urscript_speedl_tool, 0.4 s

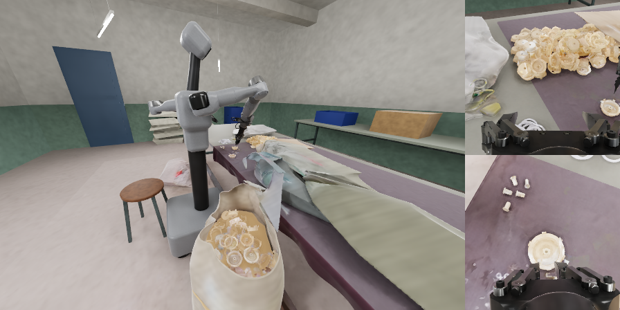R 43 414 1299, -26 94 23, 66 0 75, 20. L -157 243 1526, 81 59 -3, -1 -4 -100, 88. Camera 471, 0 37 93, 100 -1 0

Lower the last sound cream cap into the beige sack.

speedl(in_tool([0.027, 0.000, 0.019, 0.01, 0.06, 0.00]), a=5) # right
rq_move(193) # right
speedl(in_tool([0.000, 0.000, 0.000, 0.00, 0.00, 0.00]), a=5) # left
rq_move(0) # left
